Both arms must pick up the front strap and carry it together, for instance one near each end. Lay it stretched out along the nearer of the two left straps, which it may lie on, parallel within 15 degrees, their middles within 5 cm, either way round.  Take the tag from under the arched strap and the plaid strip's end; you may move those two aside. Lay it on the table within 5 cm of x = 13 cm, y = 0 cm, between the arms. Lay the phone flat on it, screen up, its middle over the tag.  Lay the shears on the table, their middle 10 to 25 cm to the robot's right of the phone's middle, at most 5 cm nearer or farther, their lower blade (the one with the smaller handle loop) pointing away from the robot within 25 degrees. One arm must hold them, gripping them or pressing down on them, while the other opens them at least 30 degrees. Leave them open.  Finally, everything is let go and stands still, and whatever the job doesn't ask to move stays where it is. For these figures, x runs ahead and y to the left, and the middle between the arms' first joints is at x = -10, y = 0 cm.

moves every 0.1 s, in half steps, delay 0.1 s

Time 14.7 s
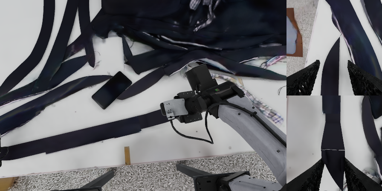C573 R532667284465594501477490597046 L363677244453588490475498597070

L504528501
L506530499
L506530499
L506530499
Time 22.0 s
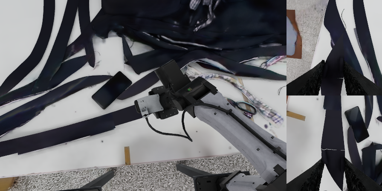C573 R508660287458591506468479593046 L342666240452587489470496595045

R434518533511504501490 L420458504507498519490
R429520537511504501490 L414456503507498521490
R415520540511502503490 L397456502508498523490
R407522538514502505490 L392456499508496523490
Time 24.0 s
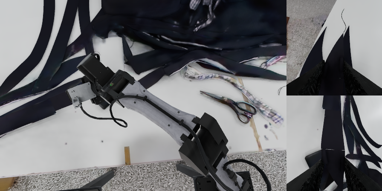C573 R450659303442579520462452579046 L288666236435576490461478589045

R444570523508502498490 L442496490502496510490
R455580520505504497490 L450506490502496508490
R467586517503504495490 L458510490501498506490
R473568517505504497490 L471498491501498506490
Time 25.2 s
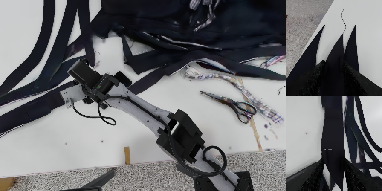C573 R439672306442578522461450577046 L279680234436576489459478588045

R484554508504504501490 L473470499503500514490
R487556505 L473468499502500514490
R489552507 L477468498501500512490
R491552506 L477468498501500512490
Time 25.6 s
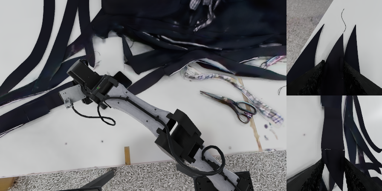C573 R438672307441577522462448577046 L278681234435575489459477588045

R491552506 L479470497501500512490
R491552506 L479470497501500512490
R495548503 L481472499501500510490
R496532501 L485476498500500508490
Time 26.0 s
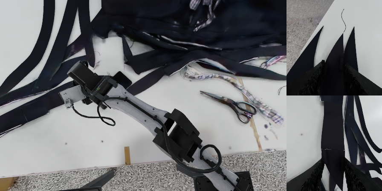C573 R437676307441577523462448577046 L277680234433574490459476588045

R498510500 L490478501
L492484500
L496490501
L498490500
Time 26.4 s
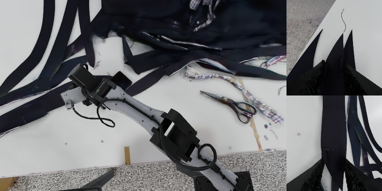C573 R437679307441577524463448577046 L275678234432572490460474588045

L500496500
hold
hold
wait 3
R502494500500498500514 L502494500500498498514
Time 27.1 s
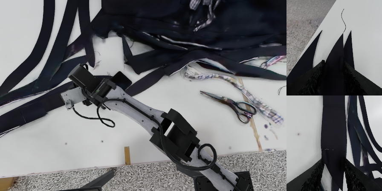C573 R437679307442577524463448577046 L275677234431572490460474588045

R502490500500498500513 L502490500500498498513
R505480497500500498512 L510468498500498498512
R508472498 L524456496
R513456495 L550448504499508494500
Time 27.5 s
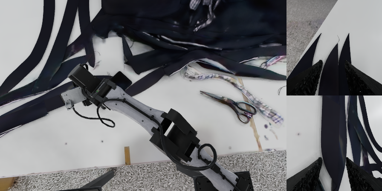C573 R437679307442577524463448577057 L274675234430571490461473588057

R516440492 L571432513497516495500
R525432494 L587426525494530500500
R530422495 L578422540496542507500
R525420500503498505500 L553440544501536510500
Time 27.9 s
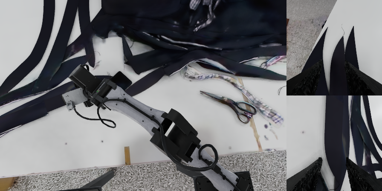C573 R439679306444580523462451578057 L285673232435575490464480591057

R524422504503502505500 L554454556501540510500
R526432506501506504500 L563466560500544508500
R527440508499506504500 L565470554499540504500
R534442512497510503500 L564456558500544508500
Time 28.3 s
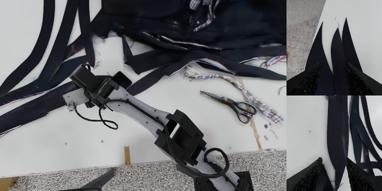C573 R441676304444580523462451578057 L296672236434575499480484597057

R543440514495514503500 L565448560501546510500
R538440513495514503500 L563456552500542508500
R543440514493514504500 L568458555500544508500
R545442513493516504500 L575464557500546508500
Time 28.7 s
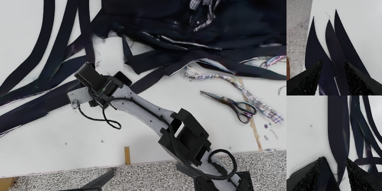C573 R446675305446581523465454582057 L305670241435575508497487599057

R544448509493514504500 L571468550501540506500
R550448510493514504500 L574466555501544506500
R552446511493514504500 L576464557501546506500
R544444511493512504500 L573470550501542504500
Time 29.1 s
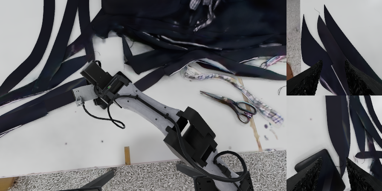C573 R452676306449583523470458586057 L315669246437576516515491599057

R547442513493514506500 L579470552501544504500
R554444511491516504500 L586474554499546504500
R551448506491514504500 L580478548500542502500
R554446509489516505500 L583476551500544502500
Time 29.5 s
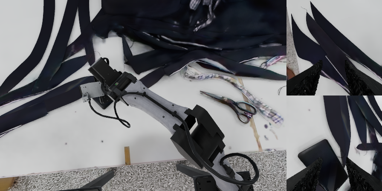C573 R459675308452584523476462589057 L326668251441577525532494594057

R560448507487516505500 L587478550500546502500
R554452503486514503500 L583484543500540500500
R556452502486514503500 L590484547500544498500
R558452500484516504500 L597488548497546497500
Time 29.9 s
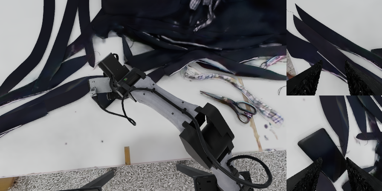C573 R467674311455586524484466593057 L335666256445576533549498587057

R552456493485512506500 L594492538497540495500
R557456496485514506500 L603496538496542493500
R559454497485514506500 L608498536496544491500
R550456495485512506500 L603502530496540491500
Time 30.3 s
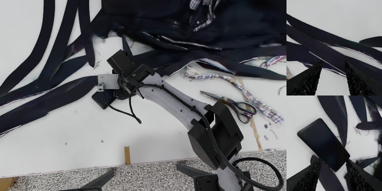C573 R476673313458588523492471595057 L344664262450577540563502577057

R555454496484514504500 L607502532495544489500
R559456495484516504500 L614502533493546489500
R553458491484512504500 L604504527495540489500
R558458491484514504500 L612504527493542489500
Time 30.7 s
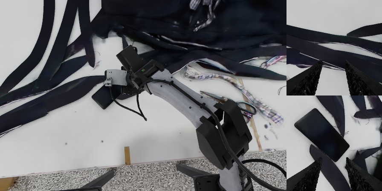C573 R484673314460589522500476597057 L355664267458579545577505564057

R560460493483514504500 L614506527493544487500
R551460489484512504500 L605506523493540487500
R555460490483514504500 L611506523493542487500
R559460489483514504500 L617508520491542488500
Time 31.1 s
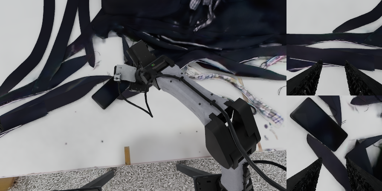C573 R492672316463591520508482598057 L366663273466581549587507549057

R552462487483512506500 L607508516493538487500
R557462490483514504500 L612506517493540487500
R559462489483516504500 L614508516490542486500
R550462485484512504500 L608508512490538486500
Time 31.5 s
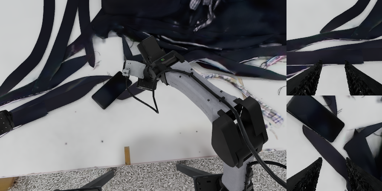C573 R500672318465592517516487598057 L376663278474583550594509533057

R554460486484514504500 L613506513490540486500
R558460485483514504500 L613502513490542486500
R551460483483512506500 L601500509493538487500
R554462484483514504500 L604496513493540487500
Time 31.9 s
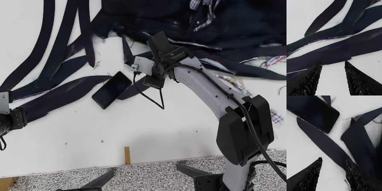C573 R508672320468593515524492597057 L389665282485586549599509514057

R554462484483516504500 L605492514491540488500
R545462480483512504500 L596488513493536489500
R543460483483514506500 L597488516493538489500
R542458485483516506500 L599492514491540488500
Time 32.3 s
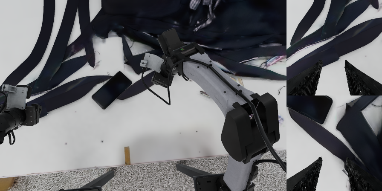C573 R516672320470595512531498595057 L401665286494588547599509496057

R532456488485514506500 L592494512491536488500
R532456490485516506500 L591500510486540487500
R533456494485518506500 L592510505482544486500
R550464495485516506500 L596514504480550485500
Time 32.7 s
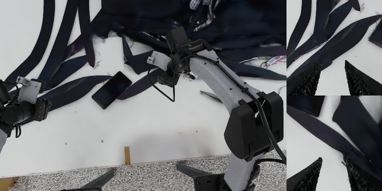C573 R522672320472596509539503592057 L411663291501589546597511478057

R565472498485512506500 L599514501480552485500
R565480496487508505500 L603516500481542484500
R556482492489504507500 L610518503482532486500
R545486489489500507500 L616520503484524486500
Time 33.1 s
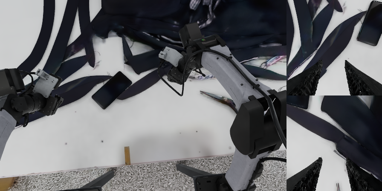C573 R533672323473596508548507587057 L422664297511591540590509456057

R527488483491496506500 L588514496486514487500
R528494480489498505500 L578518497486508487500
R532500479487498505500 L577520503485508489500
R536506480487500505500 L585524509485508489500
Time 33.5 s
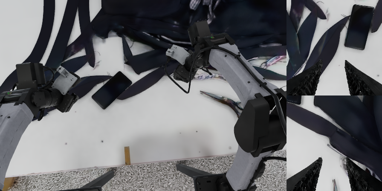C573 R538671325473596508550507586057 L435666300516592536584506446057

R531508478485500506500 L576520505487508491500
R525510475485498506500 L562518501487504491500
R518510473485496506500 L550514502490502492500
R515512471485496506500 L548514502490502492500
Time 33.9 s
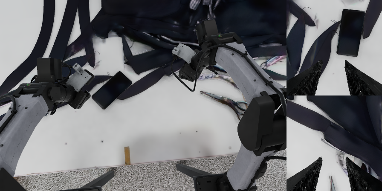C573 R544672326473596509552507585057 L445669303520593531580503440057

R513514472483498506500 L549514498490504492500
R511514472483498506500 L541510498490502492500
R510514473483498506500 L534510495492500494500
R507512471485496506500 L531508494492500494500
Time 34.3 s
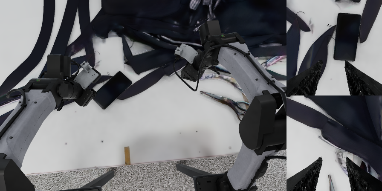C573 R546673326473596508553507585057 L450671305521593530578503437057

R507510471485496506500 L531510492490500494500
R507510471485496506500 L531510494490500494500
R508510473485498506500 L531510494490500494500
R505510472485498506500 L526510489490500494500
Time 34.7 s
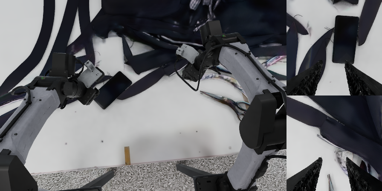C573 R547673326473596508553507585057 L453671306521593529576503435057

R503510472485498506500 L519508487492498492500
R501510471485496506500 L515506486492498494500
R499510471485496506500 L515506486492498494500
R499510471485496506500 L515506486492498494500
R501510471485496506500 L515506486492498494500
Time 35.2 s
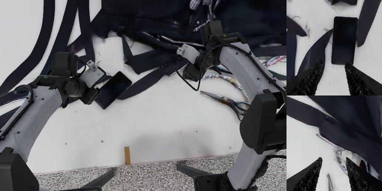C573 R547673326473596508553508585057 L454671306522593529576502435057

R502508475487498505500 L515506486492498494500
R501504479490498502500 L513506486492498494500
R498500486492498502500 L509506487492500494500
R498500492 L507506488493500496500
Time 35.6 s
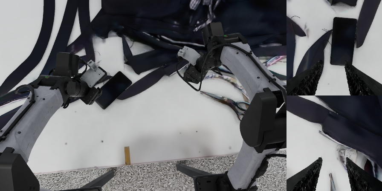C573 R548675323471596503552513584057 L455672306522593528577501436057

L503504489495500497500
R499496504 L502500491
R498494507 L500500494
R498492509 L499500496
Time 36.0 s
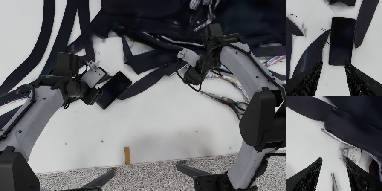C573 R548675322471596499551516584057 L456672305524593527577499436057

R498492509
R498494509
R498494509
R500496506
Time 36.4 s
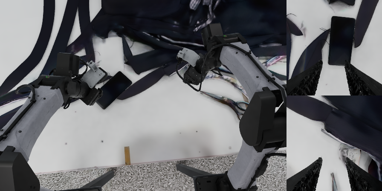C573 R548675322471596500551516584057 L456672305524593526577498436057

R499498504
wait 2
R507502502 L511502501500504500500
R511504501500502500500 L518506506
R511506501 L525508508498506500500
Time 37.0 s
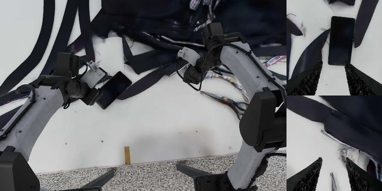C573 R547675323471596501551515585057 L456672305524593526577498436057

R513506503 L525508510498506500500
R513508503 L520508513
R513510501500502500500 L519504516500504500500
R513510501 L517502518
